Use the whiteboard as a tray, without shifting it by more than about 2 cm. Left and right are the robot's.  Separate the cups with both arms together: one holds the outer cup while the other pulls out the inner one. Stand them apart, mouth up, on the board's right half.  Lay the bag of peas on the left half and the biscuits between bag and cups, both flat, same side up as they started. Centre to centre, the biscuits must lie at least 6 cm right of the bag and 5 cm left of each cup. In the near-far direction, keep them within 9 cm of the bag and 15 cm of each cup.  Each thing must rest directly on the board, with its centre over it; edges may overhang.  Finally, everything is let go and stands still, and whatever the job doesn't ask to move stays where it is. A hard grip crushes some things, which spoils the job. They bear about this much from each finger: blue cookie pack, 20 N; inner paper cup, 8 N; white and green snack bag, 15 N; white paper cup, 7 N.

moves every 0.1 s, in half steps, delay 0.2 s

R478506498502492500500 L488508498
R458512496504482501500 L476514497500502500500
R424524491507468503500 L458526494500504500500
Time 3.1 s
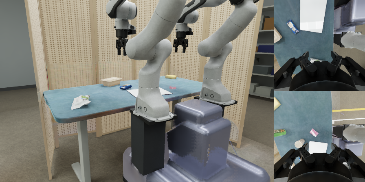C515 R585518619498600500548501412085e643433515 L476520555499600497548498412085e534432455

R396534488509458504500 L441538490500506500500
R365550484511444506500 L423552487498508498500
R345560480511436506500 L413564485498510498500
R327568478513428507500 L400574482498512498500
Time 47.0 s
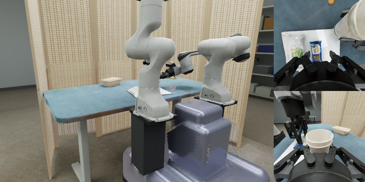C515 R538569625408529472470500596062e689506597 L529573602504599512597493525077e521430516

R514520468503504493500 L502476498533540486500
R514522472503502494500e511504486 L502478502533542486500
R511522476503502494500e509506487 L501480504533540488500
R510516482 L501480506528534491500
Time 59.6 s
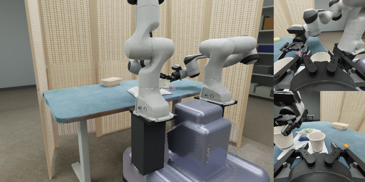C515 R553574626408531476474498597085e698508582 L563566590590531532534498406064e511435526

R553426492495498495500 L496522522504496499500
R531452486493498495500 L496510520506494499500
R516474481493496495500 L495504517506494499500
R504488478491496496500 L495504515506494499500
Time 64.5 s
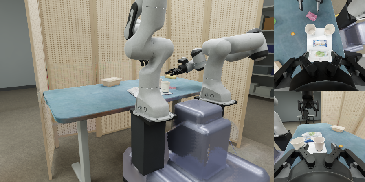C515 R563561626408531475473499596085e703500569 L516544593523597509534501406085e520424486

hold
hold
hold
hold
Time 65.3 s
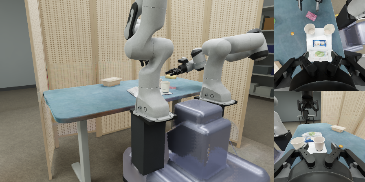C515 R563561625408531475473499596085e703500569 L516544592523597509534501406085e521424486

hold
hold
hold
hold
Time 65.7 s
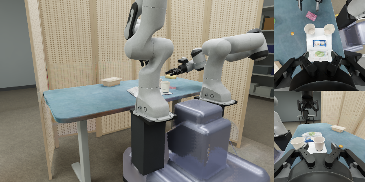C515 R563561625408531475473499596085e703500569 L516544592523597509534501406085e521424486

hold
hold
hold
hold
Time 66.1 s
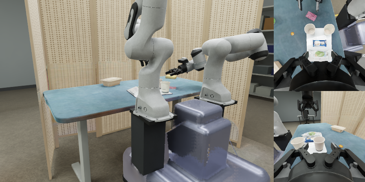C515 R563561626408531475473499596085e703500569 L516544592523597509534501406085e521424486

done
